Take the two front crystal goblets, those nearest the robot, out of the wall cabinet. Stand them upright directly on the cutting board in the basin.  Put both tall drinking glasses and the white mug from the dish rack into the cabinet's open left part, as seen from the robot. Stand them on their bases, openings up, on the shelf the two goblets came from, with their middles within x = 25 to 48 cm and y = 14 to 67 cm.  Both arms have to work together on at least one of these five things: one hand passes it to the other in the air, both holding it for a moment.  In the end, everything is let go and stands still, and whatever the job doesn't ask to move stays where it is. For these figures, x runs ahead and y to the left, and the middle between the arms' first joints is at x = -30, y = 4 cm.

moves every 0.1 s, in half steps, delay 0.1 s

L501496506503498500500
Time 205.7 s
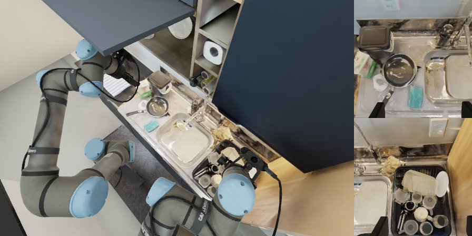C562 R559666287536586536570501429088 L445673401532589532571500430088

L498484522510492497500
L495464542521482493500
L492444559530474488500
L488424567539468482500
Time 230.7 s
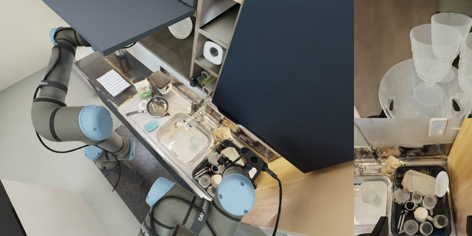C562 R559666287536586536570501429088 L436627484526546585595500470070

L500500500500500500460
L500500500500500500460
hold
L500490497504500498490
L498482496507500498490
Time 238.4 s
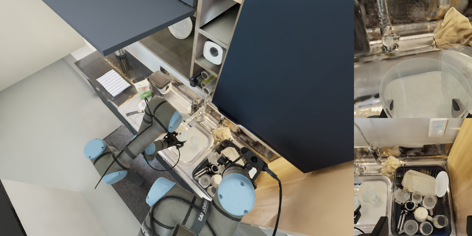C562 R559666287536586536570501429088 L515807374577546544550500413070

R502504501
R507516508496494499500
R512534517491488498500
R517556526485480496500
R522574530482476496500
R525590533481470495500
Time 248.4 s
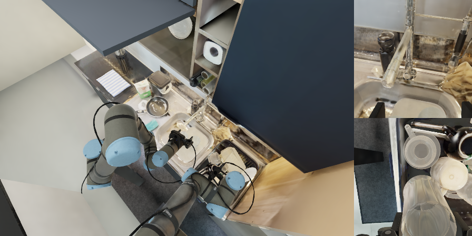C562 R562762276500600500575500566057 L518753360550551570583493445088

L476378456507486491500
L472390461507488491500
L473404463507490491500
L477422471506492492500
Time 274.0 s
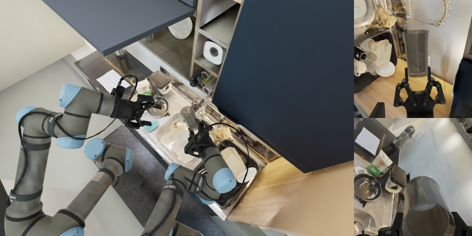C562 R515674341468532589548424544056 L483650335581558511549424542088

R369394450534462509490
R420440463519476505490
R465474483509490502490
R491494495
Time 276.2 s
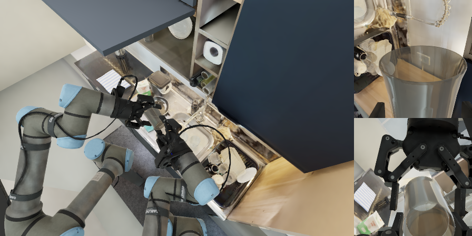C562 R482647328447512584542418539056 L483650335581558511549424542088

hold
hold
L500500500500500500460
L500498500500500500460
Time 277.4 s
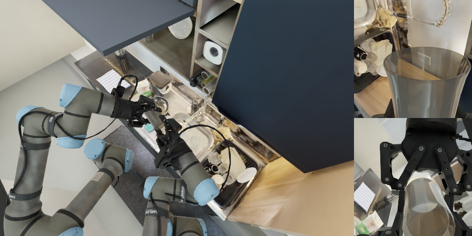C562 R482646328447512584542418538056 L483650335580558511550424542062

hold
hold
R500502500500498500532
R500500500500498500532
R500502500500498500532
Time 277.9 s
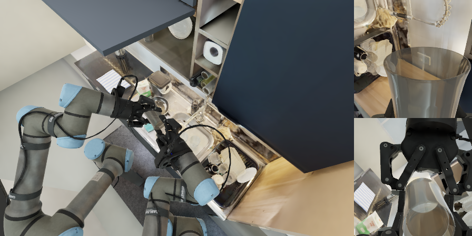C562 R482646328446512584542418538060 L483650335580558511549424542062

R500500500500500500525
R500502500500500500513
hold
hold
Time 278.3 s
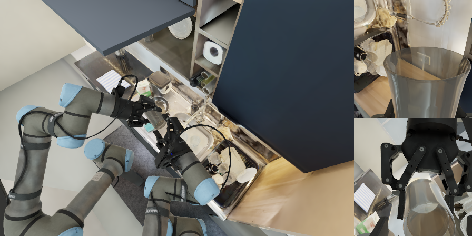C562 R482646328446512584542418538088 L483650335581558511549424542062

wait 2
R515516514497504498500
R553562549485516490500
R612634590468530480500
R676712610451542469500
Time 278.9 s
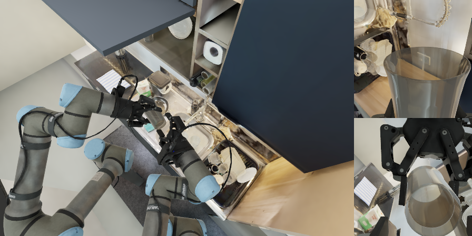C562 R488654334452518586541418541088 L483650335581558511549424542062

R630656571464530477500
R657694547454530474500
R695756511436532468500
R674728505444526471500
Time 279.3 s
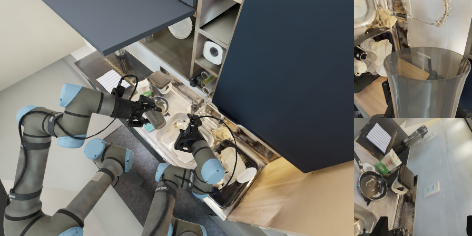C562 R516689347476549584538425555088 L483650335581558511549424542062

R668734451437520473500
R677764395423514475500
R653732402432514480500
R619704367436504488500
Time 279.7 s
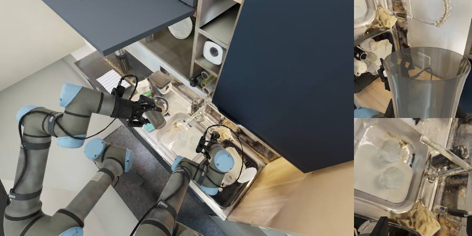C562 R550738336498584554535450579088 L483650335581558511549424542062

R600700334432500493500
R586676351440498496500
R555628365452496500500
R536602376459494504500
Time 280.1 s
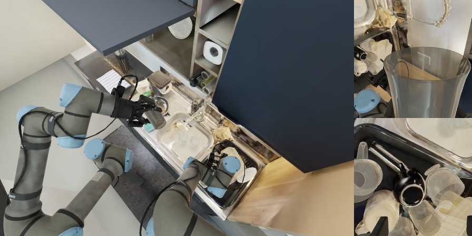C562 R567770310502598519534481592088 L483650335581558511549424542062

R533600373459494504500
R512542443480496502500
R503510487
hold
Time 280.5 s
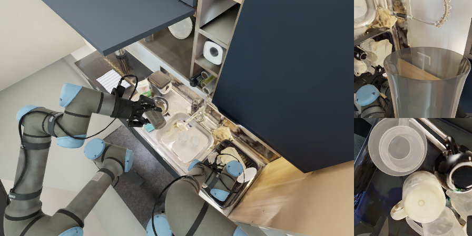C562 R571783293500600500531500595088 L483650335581558511549424542062

hold
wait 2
L501498506503502500490
L501496521510502503490
L504492547520504503490
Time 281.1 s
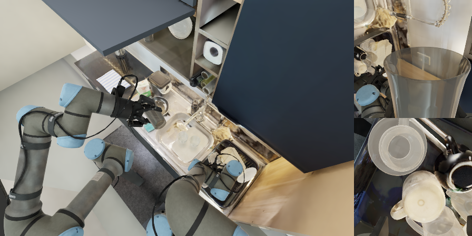C562 R571783294500600500531500595088 L483650336581558511550424541062

L506488573531506506490
L508486597539510508490
L508482616548510510490
L509478631556510513490
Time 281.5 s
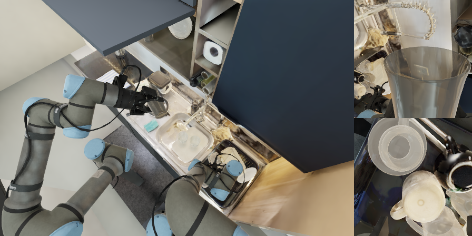C562 R571783294500600500531500595088 L484647352579558521555419519062

L509476647562510515490
L509478657565512518490
L508476664568512520490
L506476667568510523490
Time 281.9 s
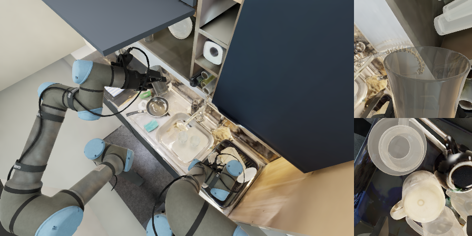C562 R571783294500600500531500595088 L486643376575555536562423487062

L503476668569508526490
L500478662567506525490
L497480656566504526490
L495484646563502527490
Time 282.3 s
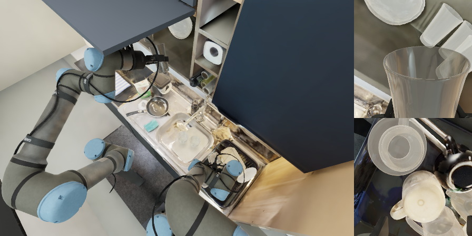C562 R571783294500600500531500595088 L486639407570546555571447454062

L493488632557500527490
L491488618551500525490
L491490602546498523490
L491492587541498519490
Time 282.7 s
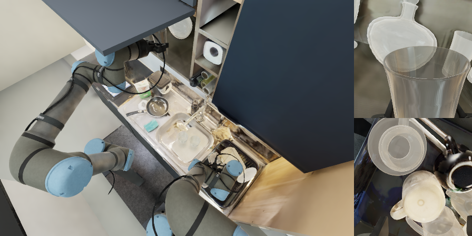C562 R571783294500600500531500595088 L485637431563535569577478440062

L491496567533496516490
L493496548523498513490
L495500529514498508490
L499498512508500503490
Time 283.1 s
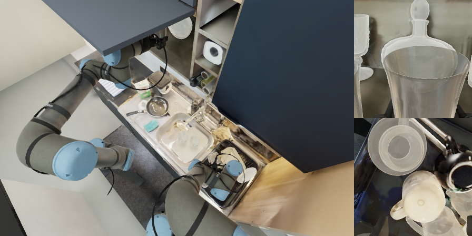C562 R571783294500600500531500595088 L484636443559527576579498439062

hold
hold
hold
hold
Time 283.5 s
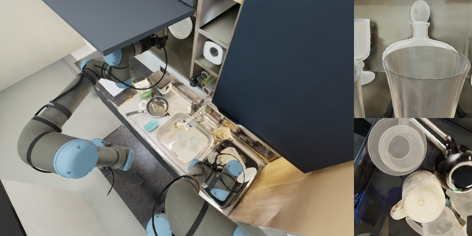C562 R571783294500600500531500595088 L484636444559526577579500439062

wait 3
R500510500 L500504500
R500520500 L500510500
R499528502 L500514500
R497530500 L500516500
R497530500 L500514500
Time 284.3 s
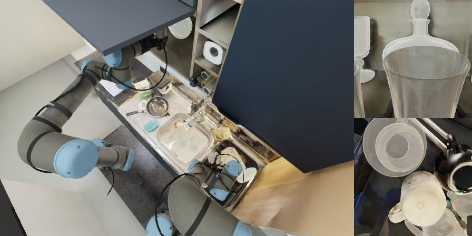C562 R571787294500600500531500595088 L484637443559525577579500439062

R498530499 L502514501
R498532499 L502516501
R500532497 L502518501
R500532497 L500514500
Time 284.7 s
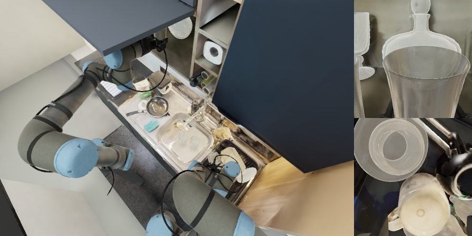C562 R571792294500600500531500595088 L484640444559525577580500439062

R500532497 L500508500
R500526497 L500506500
R500520497 L502504501
R498514499 L502504501
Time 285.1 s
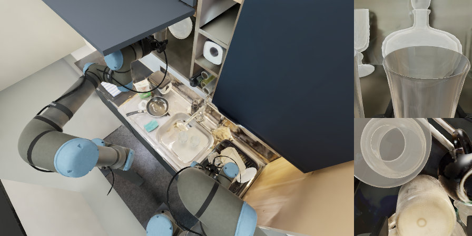C562 R571798294500600500531500595088 L483641443559525577580500439062

R500514497
R500510497 L501500498500500500526
R500504497 L501500498499500502526
R498500499500500500460 L501500498497500500526
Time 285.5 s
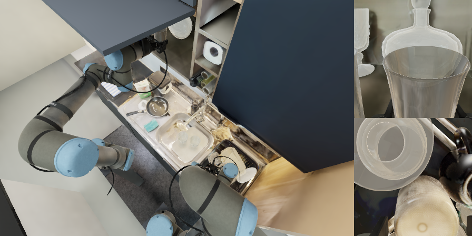C562 R571800294500600500531500595088 L483642444558526577580500440066

R498500499500500500460 L500500500500500500521
R500500497500500500460 L500498497501500498509
R500500497500500500460 L497500495
R500498500500500500460 L495502493
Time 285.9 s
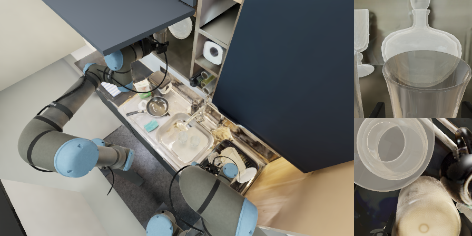C562 R571800294500600500531500595069 L484641443559525577580500439088

R500498500500502500460 L495502493
R500498500500500500460 L495502493
L495502493
R502492501 L495500493
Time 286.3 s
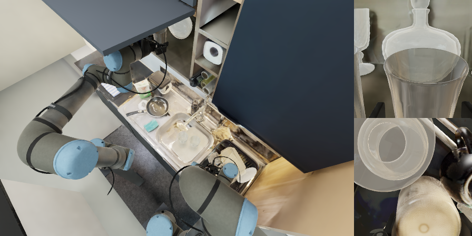C562 R571800294500600499531500595069 L483641442559525577580500439088

R502488501 L495500493
R500480500 L495502493
R500476500 L493502492
R500472500 L495502493
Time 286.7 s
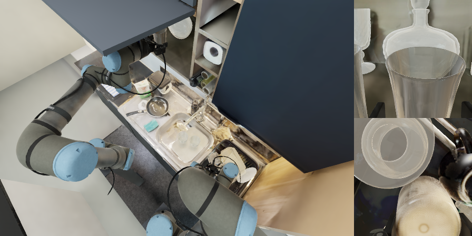C562 R571797294500600500531500595069 L482641441559525577580500439088

R500472500 L495500493
R502470501 L495502493
R500468503 L493502492
R500466503 L493502492
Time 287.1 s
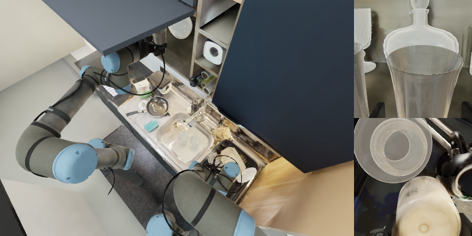C562 R571791294500600499531500595069 L481641440559525577580500439088

R500466503 L495500493
R500466503 L491494488
R500466503 L487488485
R502466501 L485482480
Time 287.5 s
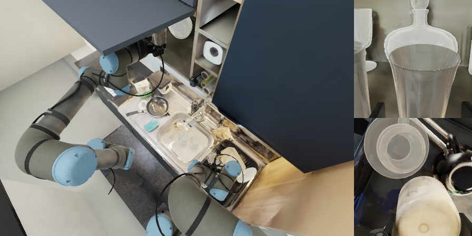C562 R571786293500600499531500595069 L480641438559526577580500439088

R502466504 L485482480
R502468501 L486482479
R502468501 L483482479
R502468501 L485482480
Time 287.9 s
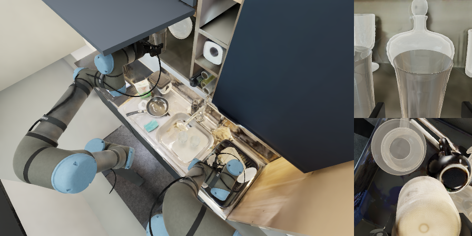C562 R571780294500600500531500595069 L477637434559526577580500439088

R500466503 L485482480
R502466501 L485482480
R500466500 L483480479
R502468501 L483478479
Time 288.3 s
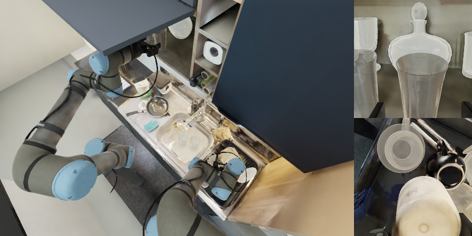C562 R571774294500600500531500595069 L474634431559526577580500439088

R502466501 L485478480
R500478503 L491486488
R502490501 L497494495
hold
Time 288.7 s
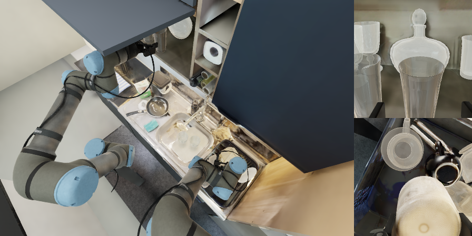C562 R571769294500600500531500595069 L472631428559526577580500439088

hold
L502500494496500499500
L509504482489502494500
L519506459478502486500
L529512437467504477500
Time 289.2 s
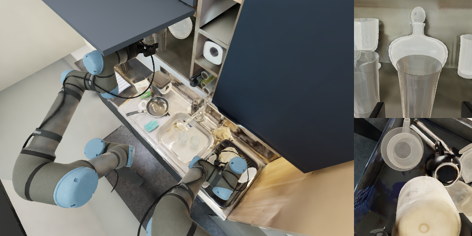C562 R571769294500600500531500595069 L473632426559528576579496439088

L535516413457504471500
L540520394446504468500
L540524374438502466500
L539526360432500464500
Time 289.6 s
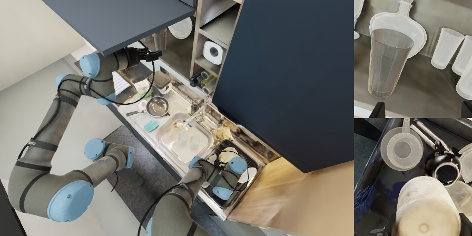C562 R571769294500600500531500595069 L479635410567537565574464443088

L533528348428498466500
L529530340423496468500
L521534334420494473500
L515530331420492475500
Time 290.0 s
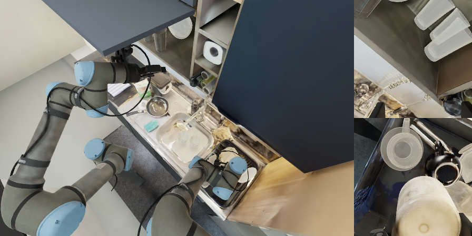C562 R571769294500600500531500595069 L485641382575548546564429471088

L506528334422490480500
L501526343427490483500
L494524355431490487500
L492522374441490492500
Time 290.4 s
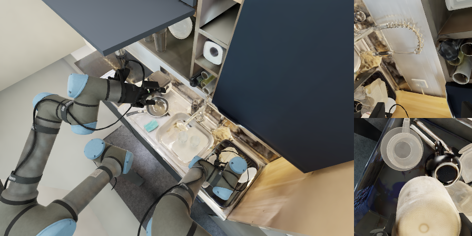C562 R571769294500600500531500595069 L486646352579556525554417513088

L490518396451492495500
L490512421464494497500
L493508451477496497500
L496502479490498500500
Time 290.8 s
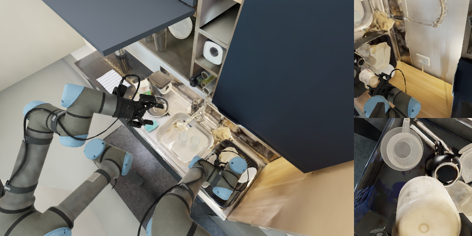C562 R571769294500600500531500595069 L484650335580558512550423540088

L499500494
hold
hold
hold
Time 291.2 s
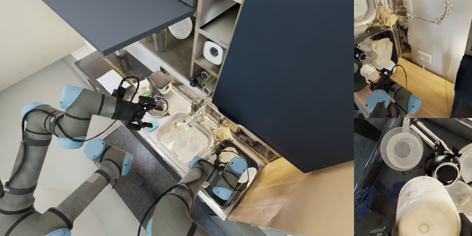C562 R571769294500600500531500595069 L484650333580559510550424542088

R495490516507502501490
R483462563524506499490
R464414627548510500490
R433358679572512503490
R396300703590508512490
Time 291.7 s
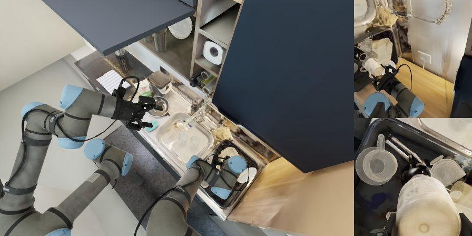C562 R567760309501598519535482592069 L484650333580559510550424542088

R421356634562504508490
R393324620566496516490
R355276607576488524490
R368300590567488522490
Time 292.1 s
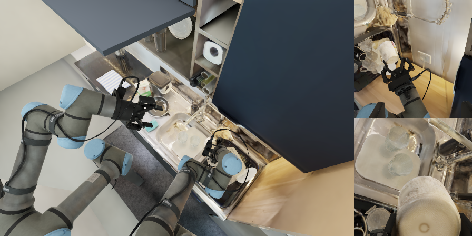C562 R550728336494579561539446574069 L484650333580559510550424542088

R355296546563480524490
R330282509563470529490
R348306503554472525490
R358338467544470522490
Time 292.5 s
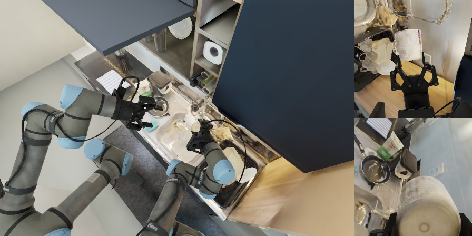C562 R516681345469538587542423548069 L484650333580559510550424542088

R365352445541468519490
R342330422547460521490
R404402440526472513490
R458460469511488506490
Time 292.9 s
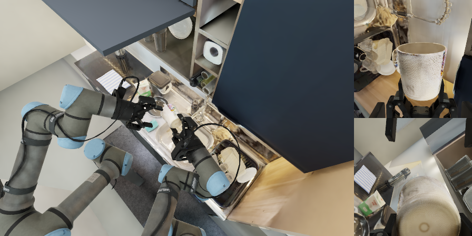C562 R496659336451515586542418539069 L484650333580559510550424542088

R489492491
hold
hold
hold
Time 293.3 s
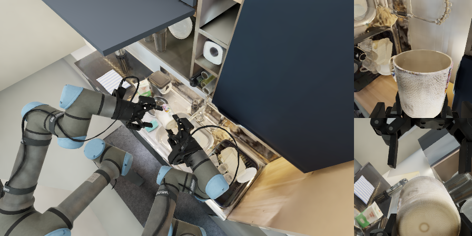C562 R493656333448512585543418538069 L484650333580559510550424542088

R491494495
R483488492
R479482488
R479482488
R480482487
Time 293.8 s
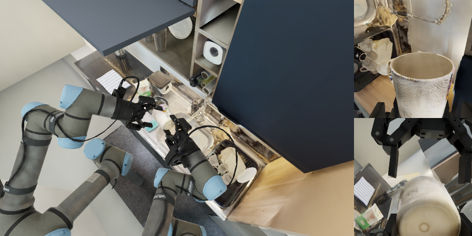C562 R490653332448512585543418538069 L484650333580559510550424542088

R477482487
R479482488
R479482488498498499490
R483484489
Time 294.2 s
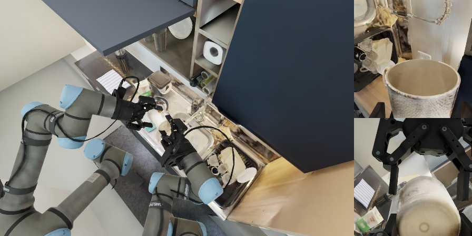C562 R486650330448512584542418538069 L484650333580559510550424542088

R483482489
R487486495
R490488497
R496494499
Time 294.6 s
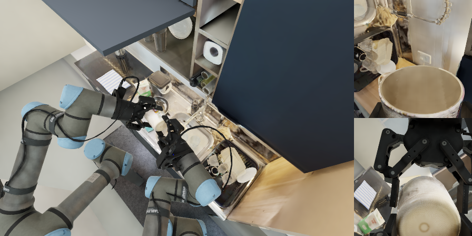C562 R484648328447513584542418539069 L484650333580559510550424542088

R498496499
hold
hold
L500500500500500500460
